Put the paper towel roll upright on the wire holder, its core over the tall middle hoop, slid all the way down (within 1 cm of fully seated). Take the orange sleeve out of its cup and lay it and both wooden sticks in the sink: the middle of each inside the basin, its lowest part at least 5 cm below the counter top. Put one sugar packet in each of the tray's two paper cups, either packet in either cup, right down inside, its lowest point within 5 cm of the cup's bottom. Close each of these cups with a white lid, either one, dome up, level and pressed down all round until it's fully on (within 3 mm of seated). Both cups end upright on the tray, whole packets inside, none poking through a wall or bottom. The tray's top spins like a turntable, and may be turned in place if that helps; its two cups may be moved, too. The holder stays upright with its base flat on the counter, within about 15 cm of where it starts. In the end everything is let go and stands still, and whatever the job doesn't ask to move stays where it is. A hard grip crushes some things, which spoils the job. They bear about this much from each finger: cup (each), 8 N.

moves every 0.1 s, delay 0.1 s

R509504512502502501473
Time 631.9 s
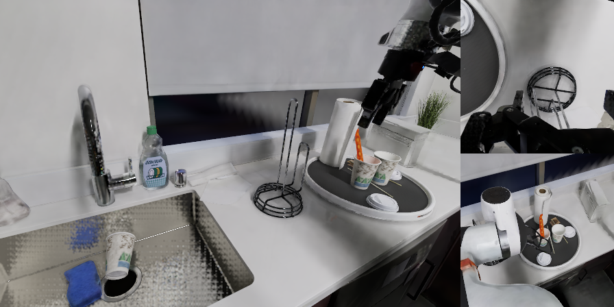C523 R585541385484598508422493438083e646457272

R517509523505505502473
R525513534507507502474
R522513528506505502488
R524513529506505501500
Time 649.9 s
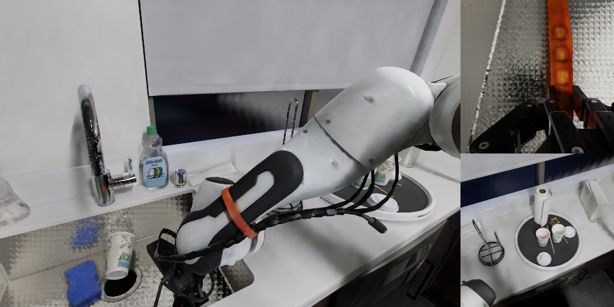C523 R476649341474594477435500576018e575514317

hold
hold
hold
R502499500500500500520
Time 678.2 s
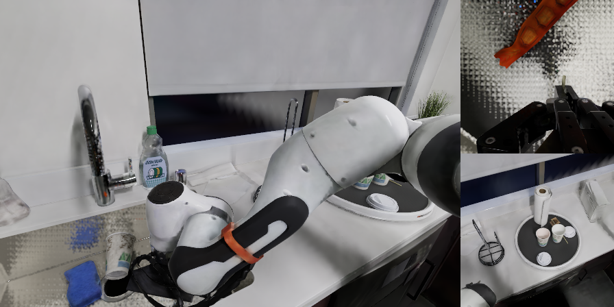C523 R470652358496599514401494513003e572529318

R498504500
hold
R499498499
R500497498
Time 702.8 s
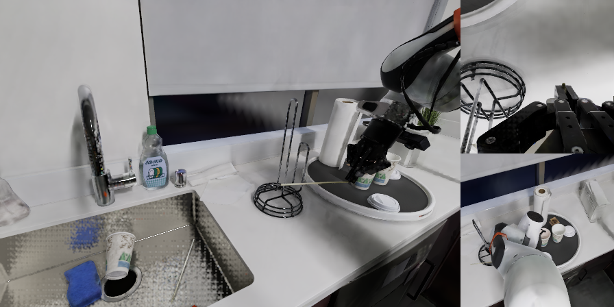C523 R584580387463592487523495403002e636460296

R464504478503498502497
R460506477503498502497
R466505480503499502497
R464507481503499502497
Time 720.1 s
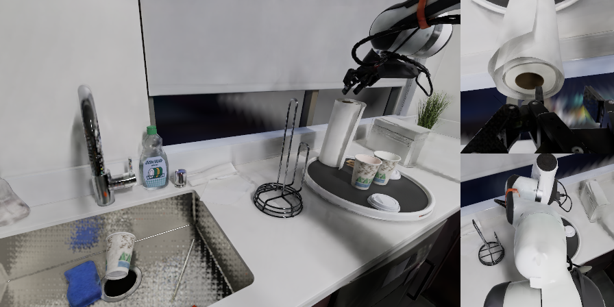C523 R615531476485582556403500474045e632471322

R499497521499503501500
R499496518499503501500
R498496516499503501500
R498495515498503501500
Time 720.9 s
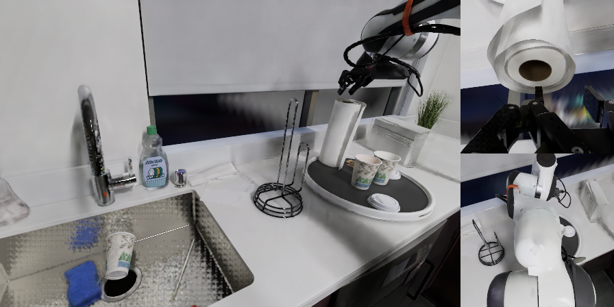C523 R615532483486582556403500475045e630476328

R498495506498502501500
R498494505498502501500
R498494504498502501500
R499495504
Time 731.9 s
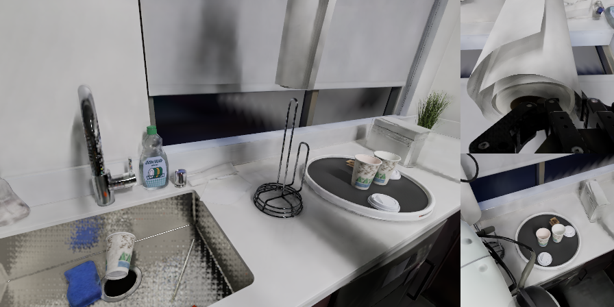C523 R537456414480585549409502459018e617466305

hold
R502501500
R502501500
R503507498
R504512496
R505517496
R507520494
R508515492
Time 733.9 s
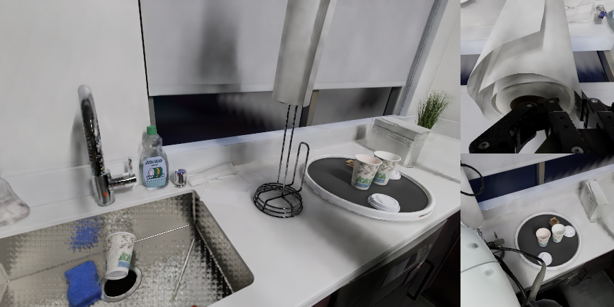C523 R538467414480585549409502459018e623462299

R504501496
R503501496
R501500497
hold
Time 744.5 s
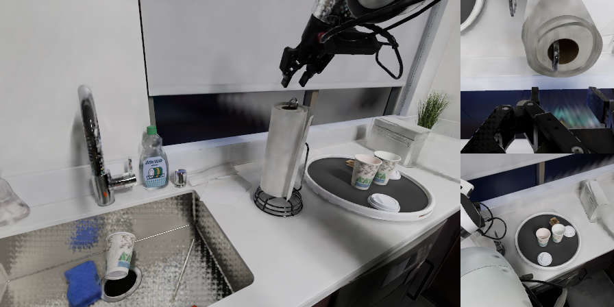C523 R547520417481586548409503459062e632459292

R532502520
R535503522
R529502518
R530505518501499501500
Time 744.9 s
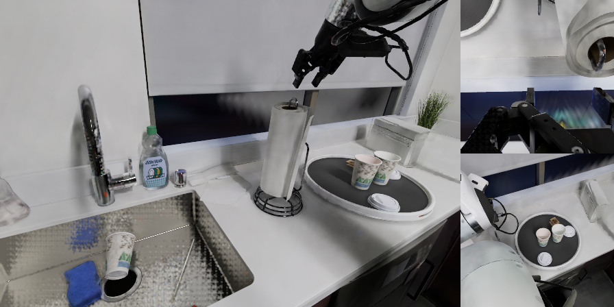C523 R557522424481586548409502460062e633459293

R531507519499498500500
R535509522
R528507520499499500500
R528511522499499499500
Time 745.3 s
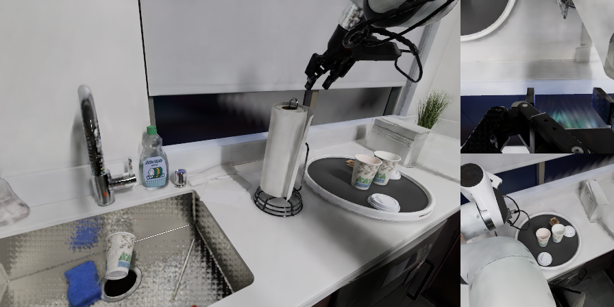C523 R568524429481587545409502458062e635459294

R527514524498498499500
R531519528498498499500
R525516525
R526516527498499498500
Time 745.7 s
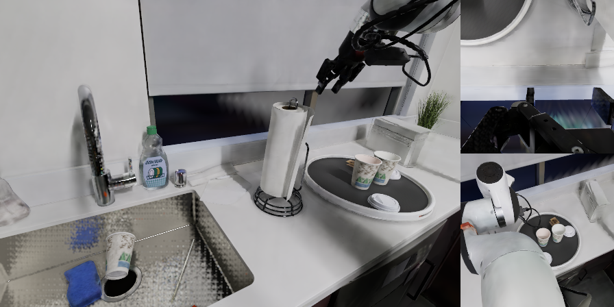C523 R577528433480588543410501456062e635460296

R526515529498499498500
R530515533498499498500
R525512530
R526513531498499498500
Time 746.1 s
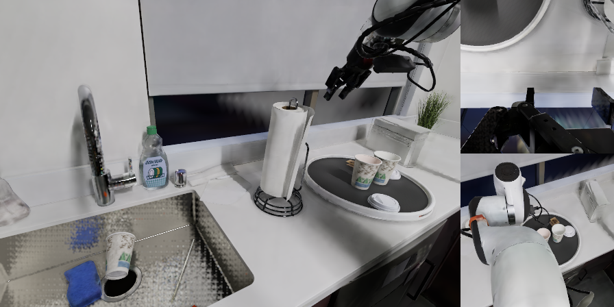C523 R587533439480589540411501455062e634461299

R527514531497499498500
R531516533497498497500
R526513529498499497500
R527514530497499497500
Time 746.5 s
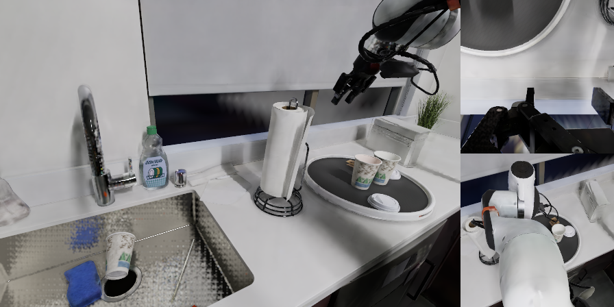C523 R596537445481591537412501453062e634462305

R528515531497499498500
R532516534497498498500
R527513530498499497500
R528514531498499497500
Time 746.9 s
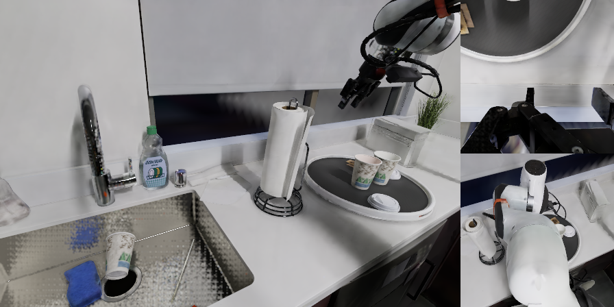C523 R605541450481592534412500452062e633465311

R528515532497499497500
R532516534497498497500
R527513530498499497500
R529514532498499497500
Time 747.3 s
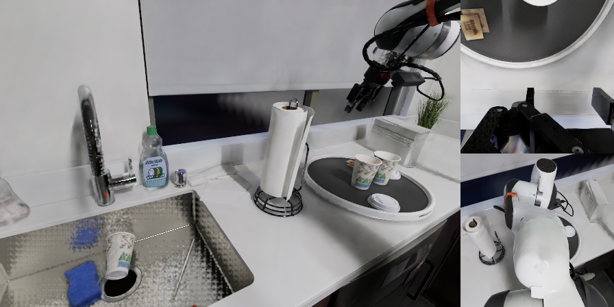C523 R614546456482593531413500450062e633468317

R530516532497499497500
R533517534497498497500
R528514530498499497500
R529515532498499497500
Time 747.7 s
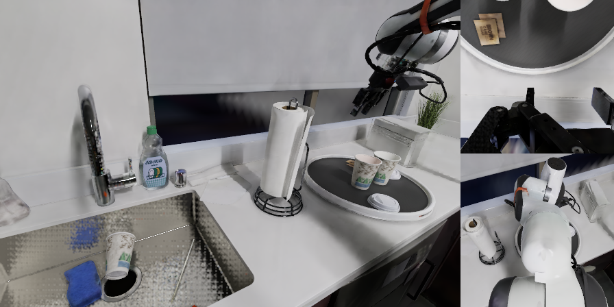C523 R624550462483594528414499449062e634473325

R530516532497498497500
R533517534497498497500
R528515531498499497500
R528518531498499497500
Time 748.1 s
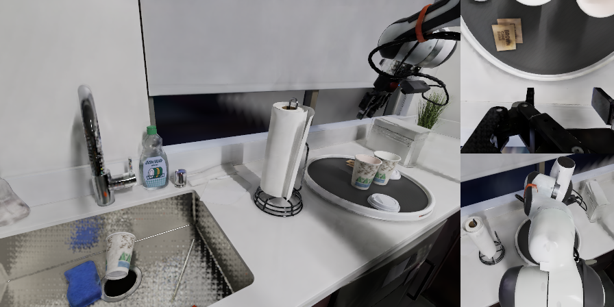C523 R634554468483595525415498448062e636479332

R528521531497498497500
R531523533496498497500
R525519530497498497500
R521526528499498497500
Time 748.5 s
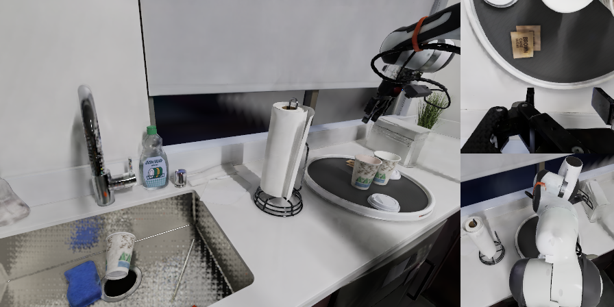C523 R643559473484597521415497447062e639487340

R517534526499498497500
R515541524
R511533520
R507536516
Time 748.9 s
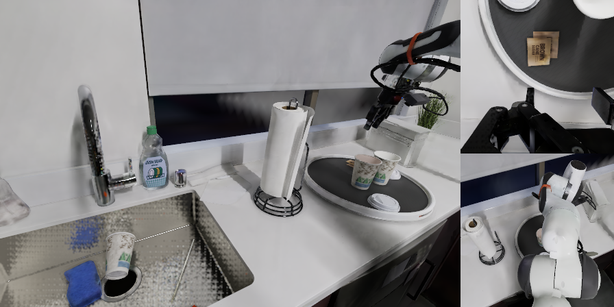C523 R649569478485597519416497446062e641495346

R503539513
R500542512
R499537511
R499535510
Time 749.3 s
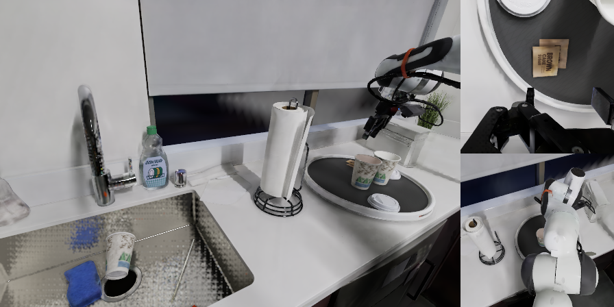C523 R650580479485597518416497445062e642500349

R499532508
R499528507
R500524506
R500521506
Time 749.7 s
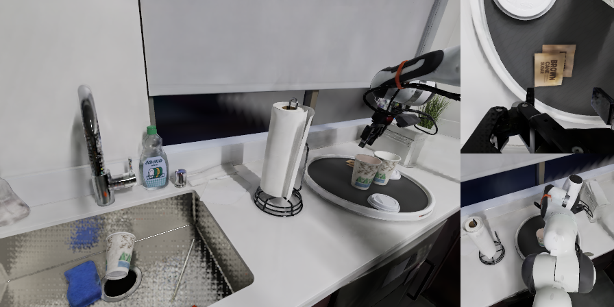C523 R650588480485597518416497445062e642503351

R500518505
R499516505
R499515505
R499515506
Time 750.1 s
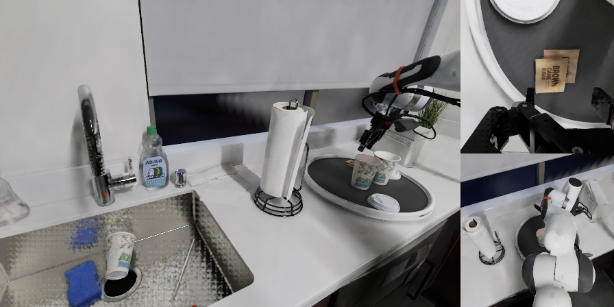C523 R650592480485597518416497446062e642505351

R499515506
R499513506
R499510506
R499508506
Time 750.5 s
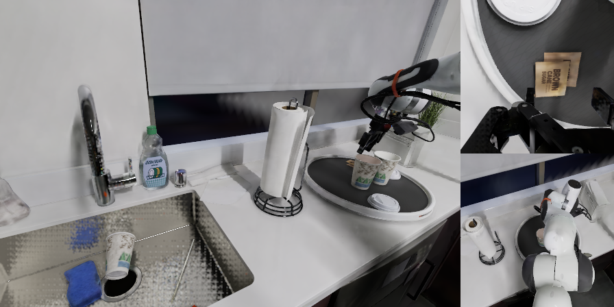C523 R650594480485597518416497446062e642505352

R499506506
R499505506
R500505506
R499505504
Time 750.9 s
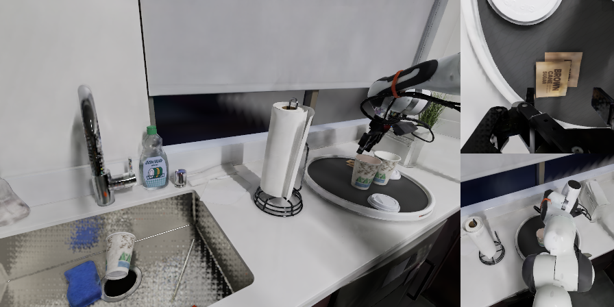C523 R650594481485597519416498446062e642506352

R499505503
R499503502
hold
hold
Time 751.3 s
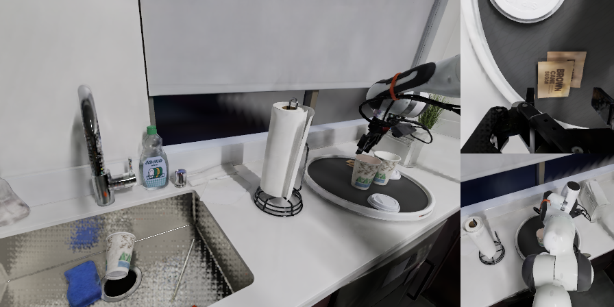C523 R649596481486597519416499445062e642507352

R501498500
R502498500
R502498500
R502498500
R502498500
hold
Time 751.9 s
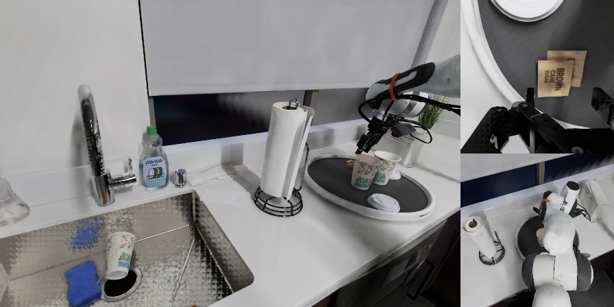C523 R649596482486597520416499445062e642507352

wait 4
R500511499
R500520499499499500500
R500527500
R501528501
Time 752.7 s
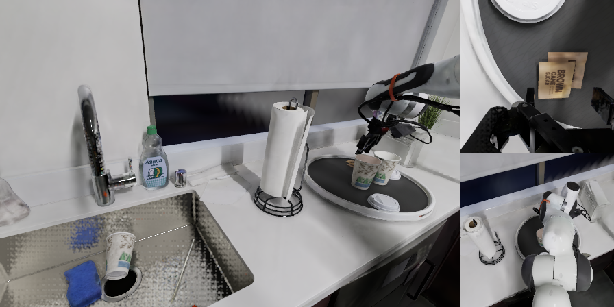C523 R650599481486597519416499445062e641508353

R500525504
R500516505
R499512506
R498509506
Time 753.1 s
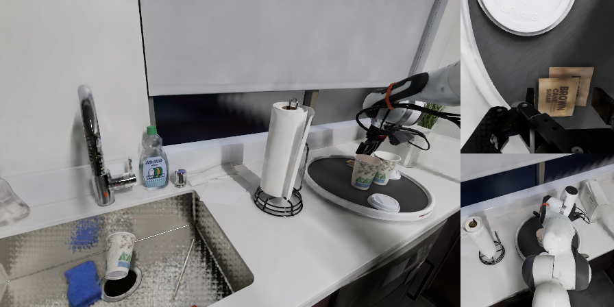C523 R650605480487598517417499445062e641510354

R498509506
R498508506
R498508506
R498508506
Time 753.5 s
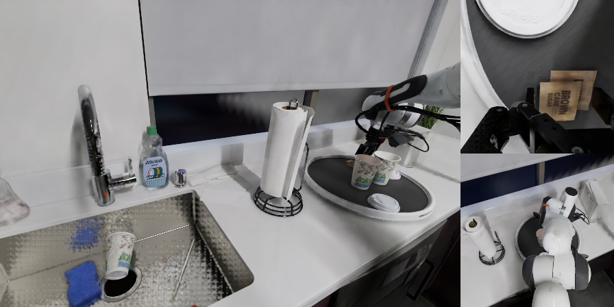C523 R650606480487598517417499445062e641511354

R498507506502499502500
R497507506502499502500
R497506506502499502500
R497505506502499502500
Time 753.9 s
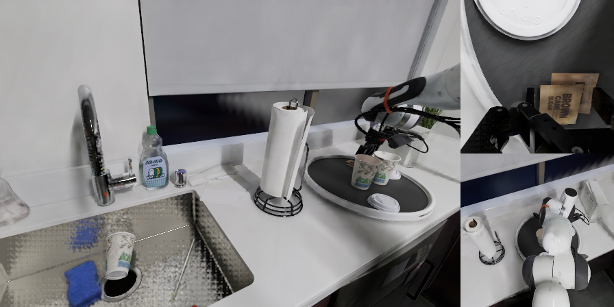C523 R650608480488598517417499444062e641512354

R498504506502499502500
R498504506502499502500
R498504505502500502500
R498504505502500502500
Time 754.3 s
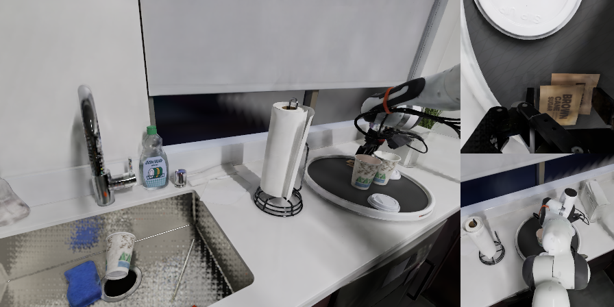C523 R650608481488598517417499444062e641513355

R499504504
R500503503
R500501502
hold
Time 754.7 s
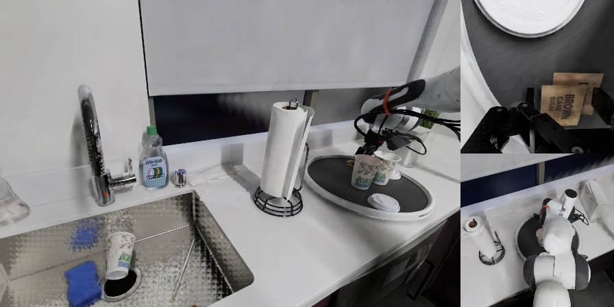C523 R650610482486597519417499444062e642514355

hold
hold
hold
hold
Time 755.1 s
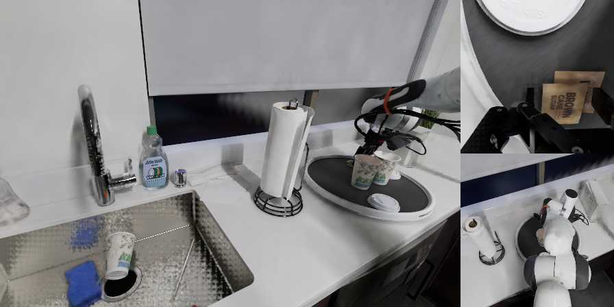C523 R650609482486597519417499444062e642514355

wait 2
R500500499500500500484
R500500499500500500484
R500500499500500500485
hold
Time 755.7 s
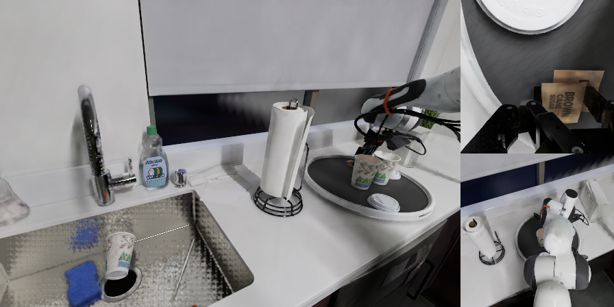C523 R649609482485597519417499444047e642514355

R501501498
R501501498
R501501498
R501501498
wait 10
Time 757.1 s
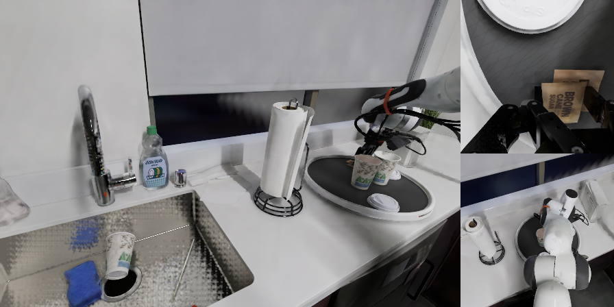C523 R650609482486597519417499444047e642514355

hold
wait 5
R499482497498498498500
R500464494497497496500
R500453490494493491500
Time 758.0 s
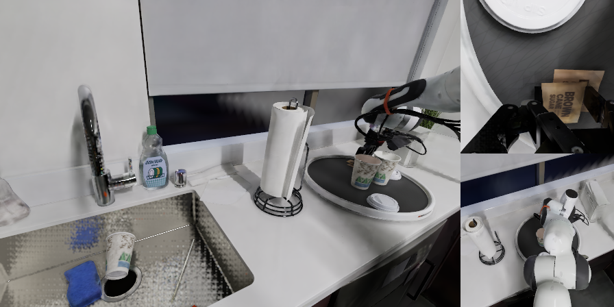C523 R650608481486597518418499443047e642512354

R502446487492489485500
R502445486491487482500
R502449487490486481500
R503453489490486480500
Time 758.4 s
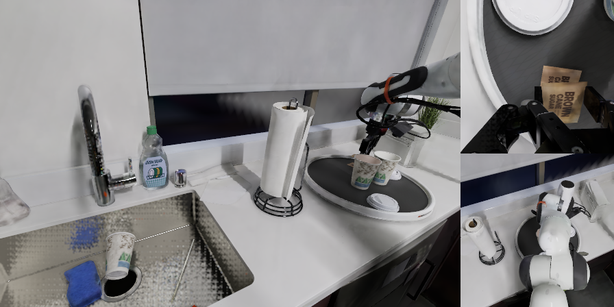C523 R650595475498600508426504433047e638508353

R506455490491486479500
R507456491491486479500
R507455491491486479500
R507453491491486478500
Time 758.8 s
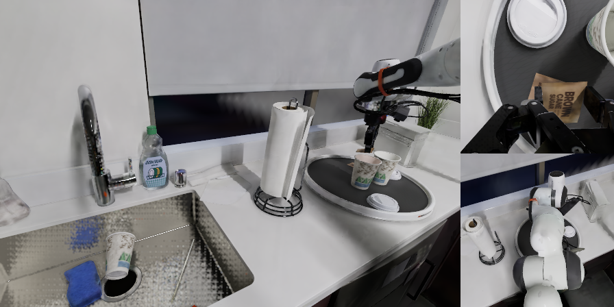C523 R650585470516599498439508421047e634506351

R507452491492486478500
R507452491492486478500
R506452490492486478500
R505461494495491484500
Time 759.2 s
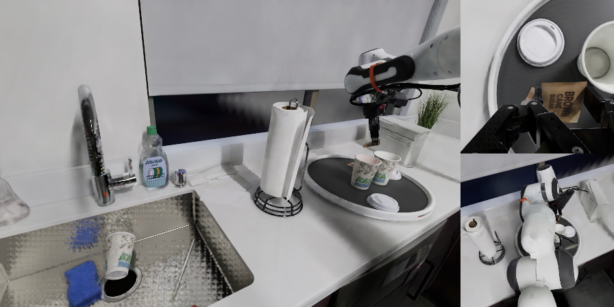C523 R652575465536593492454510412047e629505351

R504471499498495490500
R505479502500499494500
R508483504501500495500
R507484504501501495500
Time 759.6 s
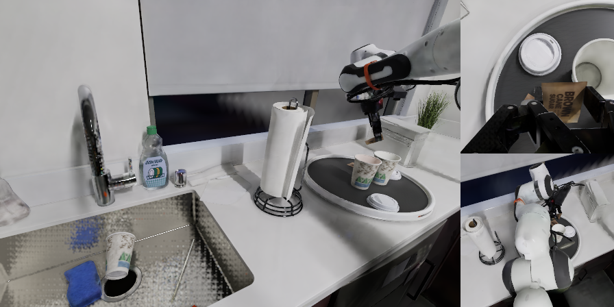C523 R651572464541591491459510409047e627504350

R505485505502500496500
R502487505502501497500
R501492505
R500496503
